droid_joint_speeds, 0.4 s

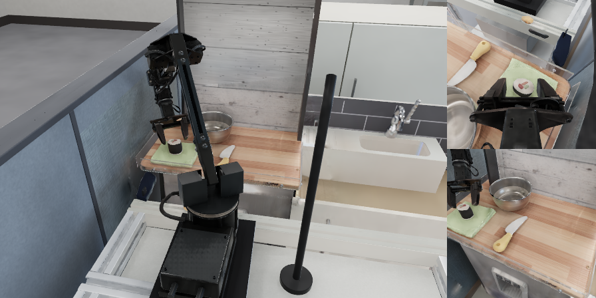R joints 32 45 -16 -1 107 0, 268 162 51, -63 -41 -66, -52 85 -4, 51. Camera -455 -116 505, 82 17 -54, 20 -98 0

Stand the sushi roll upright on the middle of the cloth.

[0.00, -0.20, -0.05, -0.01, 0.25, -0.01, 0.08]
